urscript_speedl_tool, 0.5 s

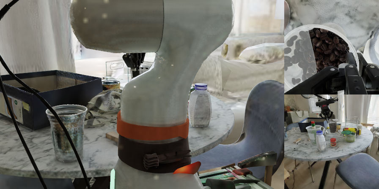R -22 215 1158, 5 99 13, -48 14 -86, 4. Camera 353, 0 25 97, 100 0 0

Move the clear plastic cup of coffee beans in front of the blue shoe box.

speedl(in_tool([0.000, -0.001, -0.002, 0.00, 0.00, 0.00]), a=5)
rq_move(255)
